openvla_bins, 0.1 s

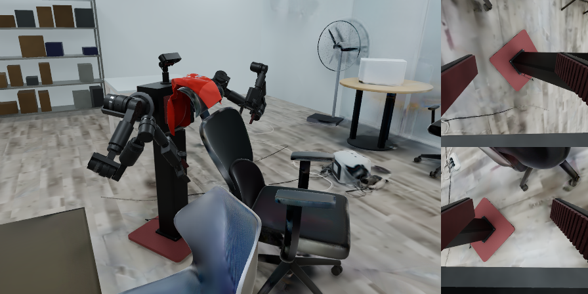R -154 130 1570, 38 65 66, 15 66 -74, 86. L 152 -162 2125, -37 93 1, -84 -33 -43, 86. Camera 1393, 0 -94 -34

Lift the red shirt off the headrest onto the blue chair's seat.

128 111 134 132 118 118 255 116 120 118 124 137 131 255
